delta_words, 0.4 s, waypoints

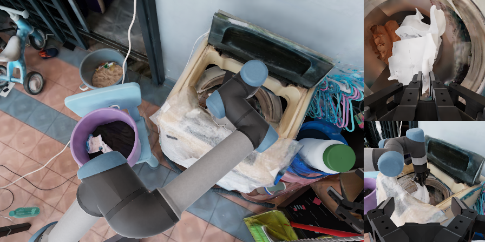R 406 589 44, -43 41 81, 88 0 47, 85. L 221 858 378, 5 99 12, 32 -13 94, 10. Camera 1666, 0 95 32, 100 0 0

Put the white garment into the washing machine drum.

R right 0 tipaway 0 L right 1 down 102 away 10 tipnear 6 cw 2 tipleft 2 close 10
